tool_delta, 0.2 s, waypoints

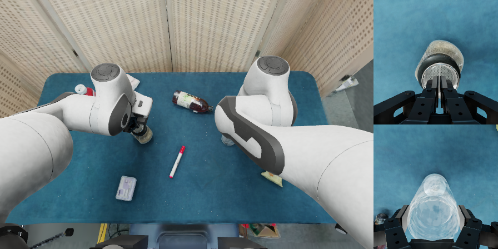R 190 690 298, 0 100 0, -1 0 -100, 58. L -201 732 312, -1 100 0, -20 0 -98, 3. Camera 870, 0 92 39, 100 0 0

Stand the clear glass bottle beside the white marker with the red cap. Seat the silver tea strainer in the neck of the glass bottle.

R499501497500500500460 L500500500500500500497
